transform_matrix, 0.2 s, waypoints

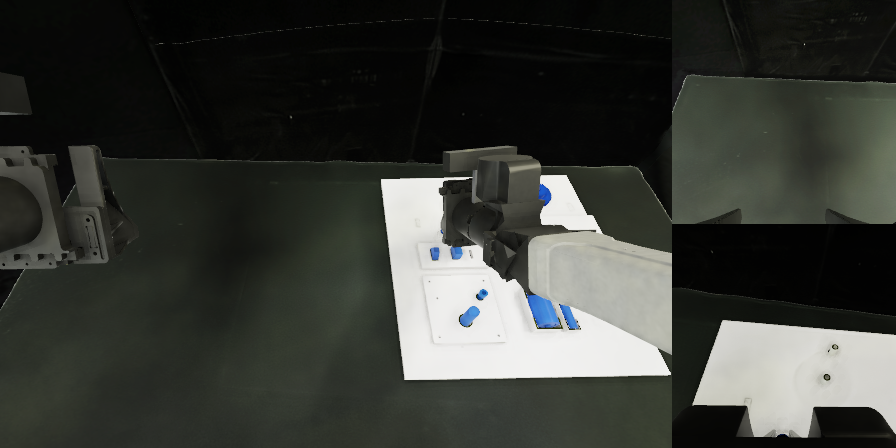R 466 -200 39, 77 8 -63, 11 -99 1, 10. L 330 253 234, 75 0 -67, 1 -100 1, 73. Camera 136 -12 539, 56 1 -83, 0 -100 -2
right matrix: 0.629 0.108 0.770 0.466 0.075 -0.994 0.079 -0.200 0.774 0.008 -0.633 0.039; gripper: 0.010
left matrix: 0.666 0.008 0.745 0.330 0.012 -1.000 0.000 0.253 0.745 0.009 -0.667 0.234; gripper: 0.073

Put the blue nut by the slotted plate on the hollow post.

right matrix: 0.636 0.108 0.764 0.465 0.073 -0.994 0.080 -0.200 0.769 0.005 -0.640 0.038; gripper: 0.026
left matrix: 0.667 0.008 0.745 0.330 0.012 -1.000 0.000 0.253 0.745 0.009 -0.667 0.234
